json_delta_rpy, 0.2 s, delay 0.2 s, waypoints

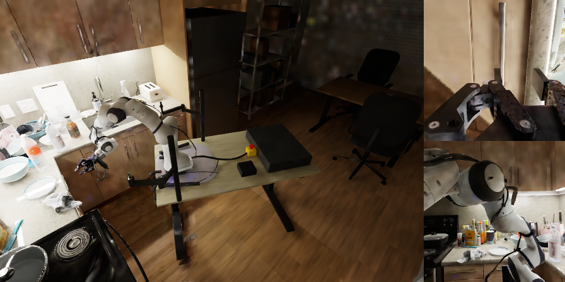R 697 -128 -37, 81 48 -34, 30 15 94, 41. Camera 6 1241 1117, -20 -78 -60, -97 25 0

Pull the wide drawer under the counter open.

{"arm": {"position": {"x": 40.8, "y": 26.5, "z": -22.6}, "rotation": {"roll": 0.2, "pitch": 0.2, "yaw": 0.1}, "grip": 0.48}}
